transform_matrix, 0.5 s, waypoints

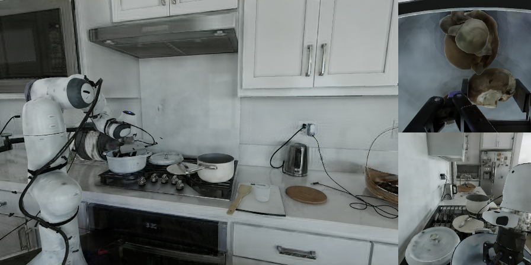R 330 466 80, -5 34 -94, -99 -11 1, 54. Camera 52 -815 476, 54 83 -16, 84 -55 -1
matrix: 0.102 -0.993 -0.052 0.330 -0.935 -0.114 0.337 0.466 -0.341 0.014 -0.940 0.080; gripper: 0.054

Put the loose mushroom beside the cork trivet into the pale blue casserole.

matrix: 0.101 -0.994 -0.041 0.332 -0.928 -0.109 0.357 0.472 -0.359 0.002 -0.933 0.074
